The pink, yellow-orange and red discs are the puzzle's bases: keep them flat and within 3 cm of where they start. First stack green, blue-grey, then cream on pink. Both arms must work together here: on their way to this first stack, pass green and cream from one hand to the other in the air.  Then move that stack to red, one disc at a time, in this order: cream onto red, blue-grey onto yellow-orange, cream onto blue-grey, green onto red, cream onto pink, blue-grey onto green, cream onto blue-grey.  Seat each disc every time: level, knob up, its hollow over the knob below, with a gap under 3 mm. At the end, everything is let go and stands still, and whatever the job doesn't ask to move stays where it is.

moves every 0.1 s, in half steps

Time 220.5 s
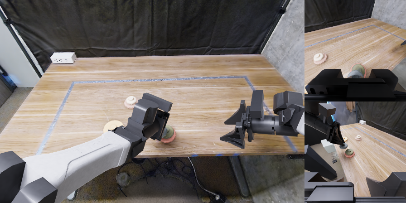C547 R564626331423548542548499588074 L508631340542556571586501449022

L528494518508504494490
L530494517508504494490
L527490516510504493490
L526484515510504493490
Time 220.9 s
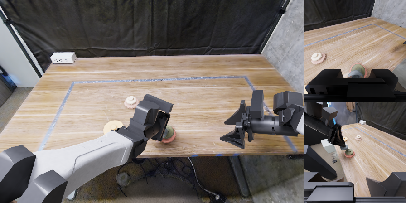C547 R564626331423548542548499588074 L509634341543556571586501448022

L524480514510504493490
L523482512508504494490
L522484510508504494490
L522484510506504495490
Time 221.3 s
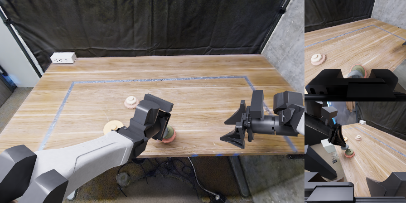C547 R564626331423548542548499588074 L510633342543554572585501448022

L519486509506504495490
L514488507505502498490
L510488507
L505490506
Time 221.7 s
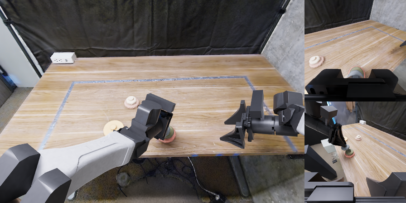C547 R564626331423548542548499588074 L512632342545552572585501447022

L502492504
hold
hold
L497502499
L497502499
L497502499
L497502499
L497502499
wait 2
L497502499
L505506506
L512508512
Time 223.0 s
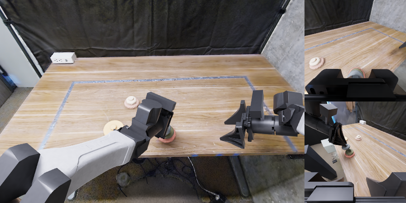C547 R564626331423548542548499588074 L513631343545551573585501447022

L512510512
L513512510496502502490
L513510510
L516508511
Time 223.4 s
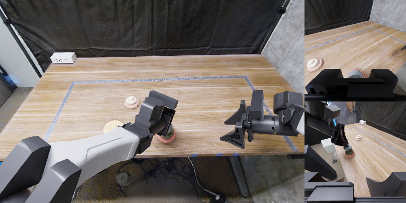C547 R564626331423548542548499588074 L514632346545552573585501447022

L515510509
L510516502
L507520501495502502490
L504522500
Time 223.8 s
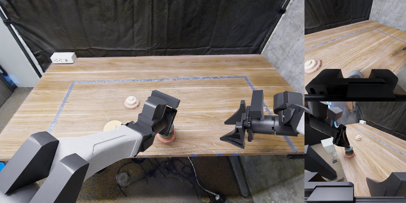C547 R564626331423548542548499588074 L516634347545553572584501446022

L504514500
L502510499
L502506499
L502504499
L502504499
L502504499
L502506499
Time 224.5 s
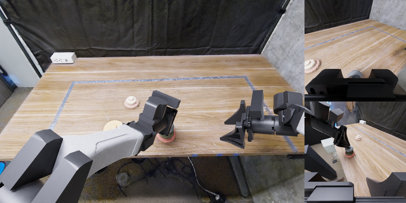C547 R564626331423548542548499588074 L516635347545553571584501446022

L501504497
hold
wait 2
L499508498498500501490
L499516498496500502490
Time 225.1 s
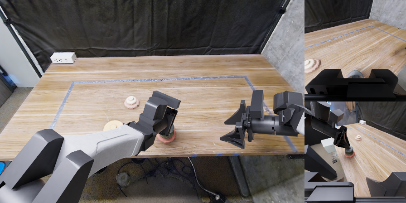C547 R564626331423548542548499588074 L516635347545554571584501446022

L499522498495500502490
L498526496495500504490
L498520496
L499512498
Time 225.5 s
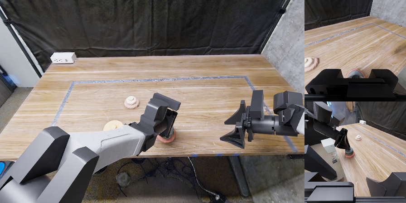C547 R564626331423548542548499588074 L516638347544556570584501446022

L497510499
L497510499498500501490
L499500498500500500527
L500492500502500499527
L500476500505500496526
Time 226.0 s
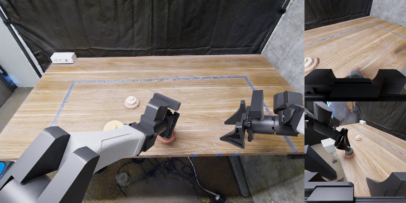C547 R564626331423548542548499588074 L516638347544556570584501446046

L500462500506500495506
L500428500514500492500
L501394502522500486500
L481390522522494486500
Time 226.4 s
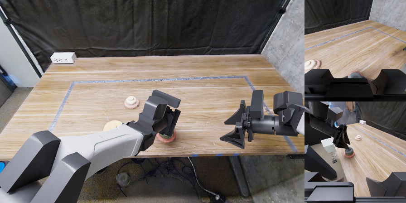C547 R564626331423548542548499588074 L516631347546551573584501446048

L463406539517490490500
L461442539510490493500
L442474548502486499493
L434494549496484502493
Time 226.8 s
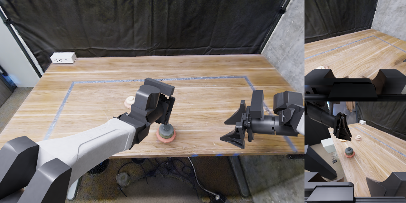C547 R564626331423548542548499588074 L512621354544544578587500451040

L431502557494484505500
L429512562492484506500
L427522561488484508500
L426528555486484508500
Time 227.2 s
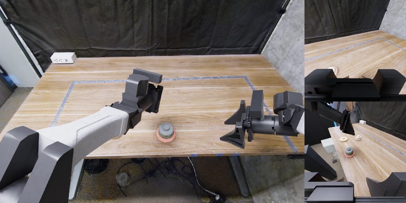C547 R564626331423548542548499588074 L501620366536545582592500460040

L428528554485484507500
L428524554487484506500
L429524556487484506500
L426526555487484506500
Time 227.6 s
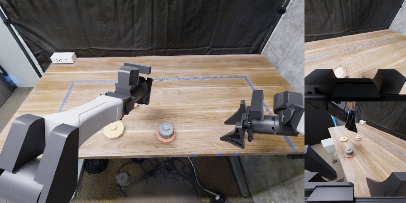C547 R564626331423548542548499588074 L491621376527548583595500469040

L425526558487484506500
L425528553487484506500
L427534552485484505500
L429542552485482505500
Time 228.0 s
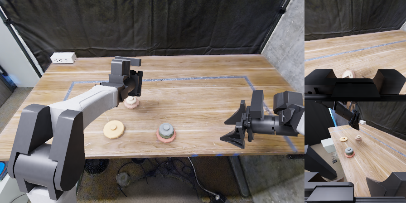C547 R564626331423548542548499588074 L481623387519551584597500478040

L437544541486484504500
L452562526486488504500
L464572514488490503500
L475564509490494502500
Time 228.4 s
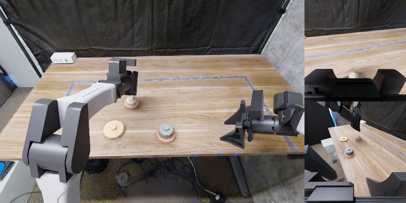C547 R564626331423548542548499588074 L476630392515556582598500482040

L481558506495494502500
L484544507
L484536509
L485538507
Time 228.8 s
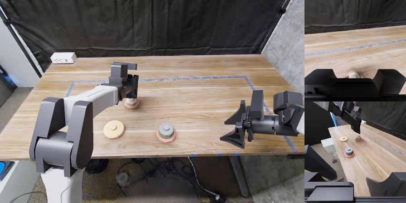C547 R564626331423548542548499588074 L476635393515556581598500482040

L486542502
L484544498
L486542498
L486540498
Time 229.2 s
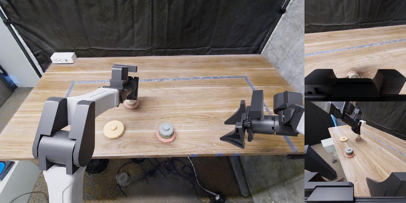C547 R564626331423548542548499588074 L476638394515556582598500482040

L486542498
L488542497
L487536495
L486530493
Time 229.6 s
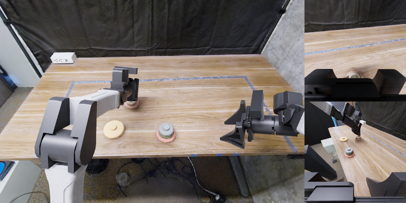C547 R564626331423548542548499588074 L476640394515556582598500482040

L486526493
L487524495
L487524495
L489520494
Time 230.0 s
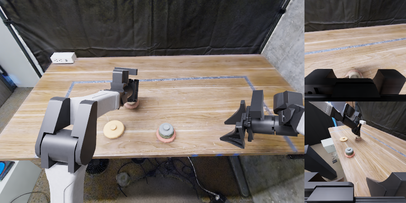C547 R564626331423548542548499588074 L476642394514556582599500483040

L489516496
L490508498
L494500501
L496498502
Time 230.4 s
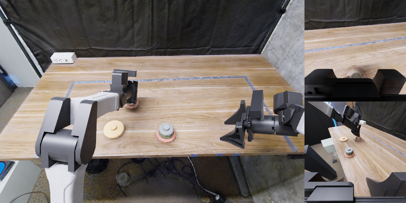C547 R564626331423548542548499588074 L474644394513557581599501484040

hold
hold
hold
L503494501500502500460
